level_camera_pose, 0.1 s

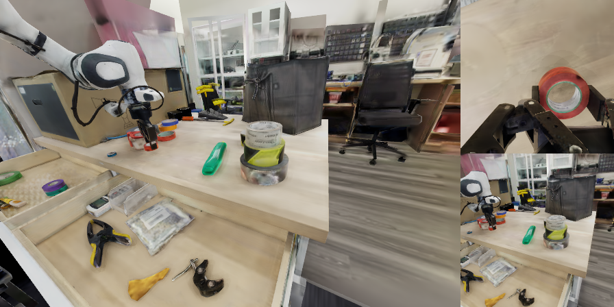R -332 242 606, -1 100 0, -66 -1 75, 53. Camera 281, -3 44 90, 100 7 0
R417560401499600500434499575053

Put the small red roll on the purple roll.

R417555401500600499434500575014
